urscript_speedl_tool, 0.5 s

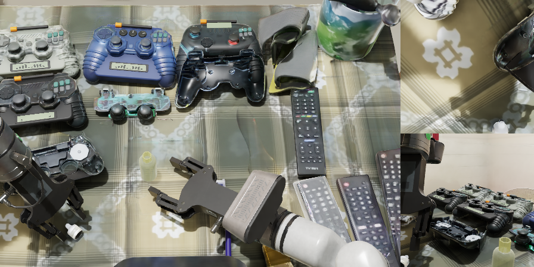R -21 842 327, -79 36 50, 54 0 84, 53. L -170 829 251, 38 88 -29, 61 0 79, 35. Camera 873, 3 90 44, 100 -3 0

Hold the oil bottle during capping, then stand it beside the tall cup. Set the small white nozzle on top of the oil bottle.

speedl(in_tool([0.011, -0.001, 0.061, 0.00, 0.00, 0.00]), a=5) # right
rq_move(51) # right
speedl(in_tool([0.011, 0.001, 0.034, 0.00, 0.00, 0.00]), a=5) # left
rq_move(122) # left
